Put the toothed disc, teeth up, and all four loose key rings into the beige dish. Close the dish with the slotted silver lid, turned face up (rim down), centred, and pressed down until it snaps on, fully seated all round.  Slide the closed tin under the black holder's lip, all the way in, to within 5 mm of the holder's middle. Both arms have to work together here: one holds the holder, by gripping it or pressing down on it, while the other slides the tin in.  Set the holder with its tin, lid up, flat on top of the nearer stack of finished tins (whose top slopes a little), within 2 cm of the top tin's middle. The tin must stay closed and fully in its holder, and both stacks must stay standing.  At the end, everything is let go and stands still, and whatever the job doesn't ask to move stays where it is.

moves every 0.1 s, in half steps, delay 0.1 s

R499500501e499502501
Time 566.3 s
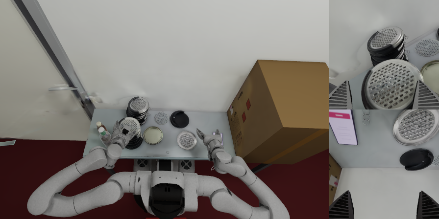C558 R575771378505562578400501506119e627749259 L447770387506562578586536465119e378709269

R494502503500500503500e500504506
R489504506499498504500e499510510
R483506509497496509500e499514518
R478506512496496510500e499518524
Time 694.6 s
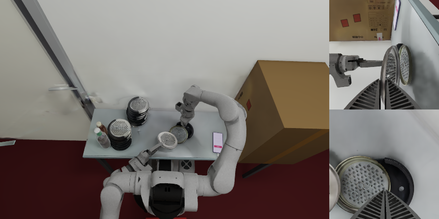C558 R545807404498600499572502569000e589681353 L506799366577507564496600495009e424768234

R502496507
R503498506
R503498506
R506498505
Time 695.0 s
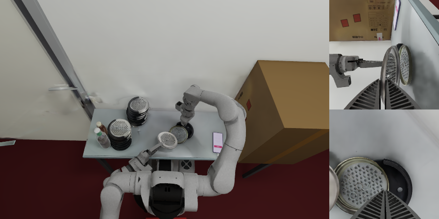C558 R545807405498600500572502569000e588681353 L506799366577507564496600495009e424768234

R506500503
R506500503
R504500501
R504502498
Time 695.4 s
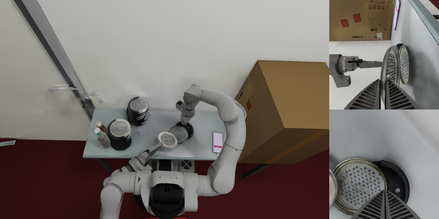C558 R546807406497600500572502569000e588681353 L506799366577507564496600495009e424768234

R503502497
R503502497e493494499
R503502497
R497498500
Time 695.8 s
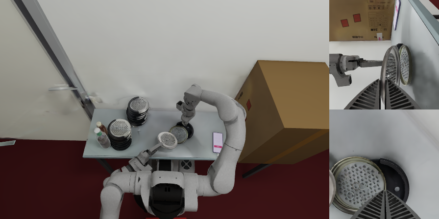C558 R547807406498600500572502569000e588681353 L506799366577507564496600495009e424768234

hold
hold
hold
hold
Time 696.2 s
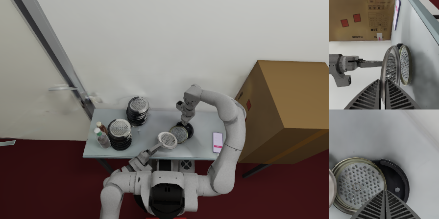C558 R547807406498600500572502569000e588680353 L506799366577507564496600495009e424768234

hold
hold
L510500507
L519500515
L522500521
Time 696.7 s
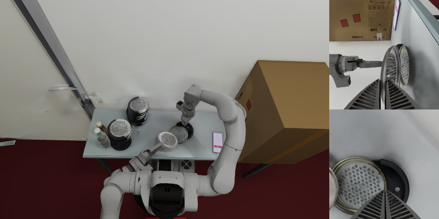C558 R547807406498600500572502569000e588680352 L507799367577507564496600494009e425769235

L522500521
L522500521
L520500519
L520500519
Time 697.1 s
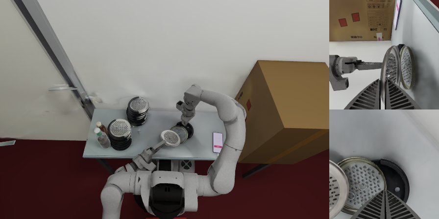C558 R547807406498600500572502569000e588680352 L512800370577507564496600494009e427773238

L520500519
L520498522
L520498522
L522500521
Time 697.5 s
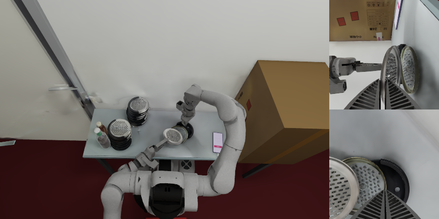C558 R547807406498600500572502569000e588680352 L517800374577507564496600494009e429776241

L520500519
L510498512
L510498512
L513502512
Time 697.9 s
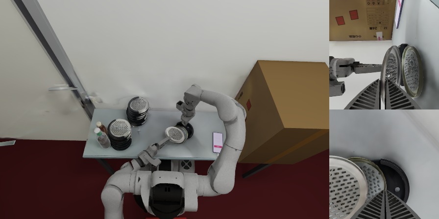C558 R547807406498600500572502569000e588680352 L520800377577507564496600495009e431779243

L515500514
L515500514
L513500512
L512500511
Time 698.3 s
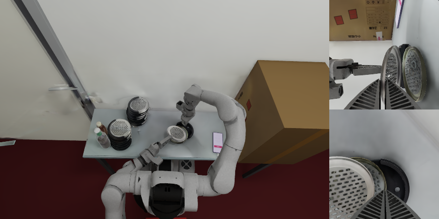C558 R547807406498600500572502569000e588680352 L523800380577507564496600495009e433781246

L510500510
L509500508
L506500508
L507500507
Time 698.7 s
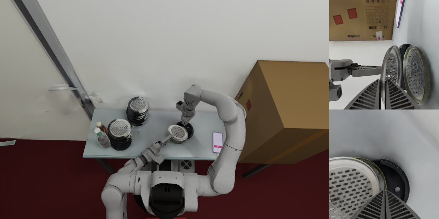C558 R547807406498600500572502569000e588680352 L525800381577507564496600495009e434782247

L507500507
L506500505
L504500504
L504500504
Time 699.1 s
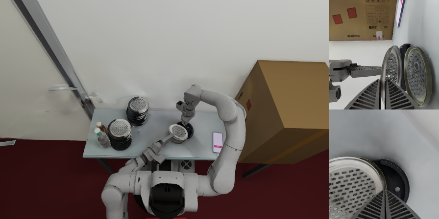C558 R547807406498600500572502569000e588680352 L526800382577507564496600495009e435783248

L504502504
L506502505
L506500505
L504500504
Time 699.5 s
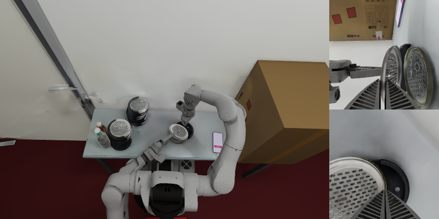C558 R547807406498600500572502569000e588680352 L527800383577507564496600495009e435784249

L504502504
L504502504
L503500506
L504500504
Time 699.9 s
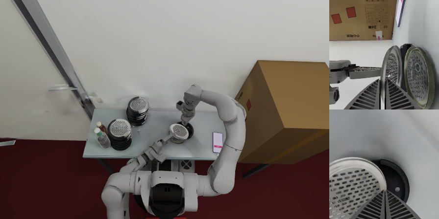C558 R547807406498600500572502569000e588680352 L528800384577507564496600495009e436784250

L504500504
hold
hold
hold
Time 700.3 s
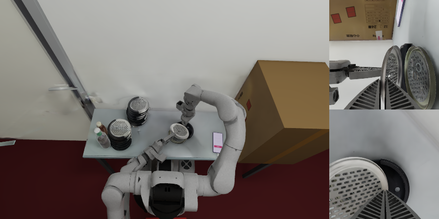C558 R547807406498600500572502569000e588680352 L529800385577507564496600495009e436785251

hold
L500506500
L500512503
L497518500497500503506
L494522495496500504500
L491528492493500507500
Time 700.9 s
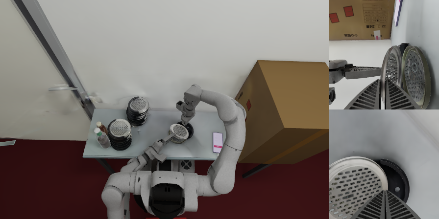C558 R547807406498600500572502569000e588680352 L529803385576508564495600494009e436785251

L491526492495500506500
L490524493493500507500
L489526495493500510500
L487524496495500509500
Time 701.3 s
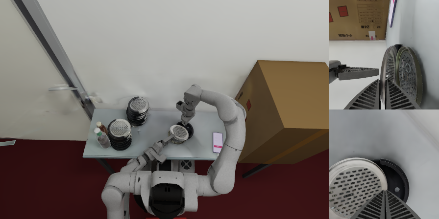C558 R547807406498600500572502569000e588680352 L528807384576513564491599490009e436784250

L487526493497500506506
L487528493
L489524495
L490520496488500513515
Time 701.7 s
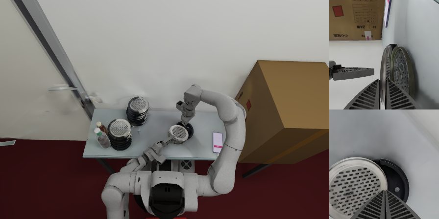C558 R547807406498600500572502569000e588680352 L527809383576515563489599489010e436784250

L491516497479500525514
L496502499479502525509
L500502500481502523500
L504496501490502513500
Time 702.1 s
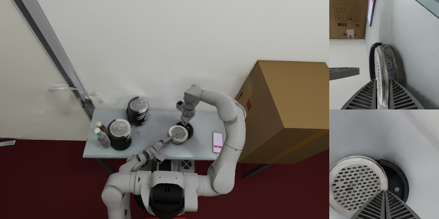C558 R547807406498600500572502569000e588680352 L526815382572537559473593474023e438785251

L500490506
L496494499
L491496492
L488496492
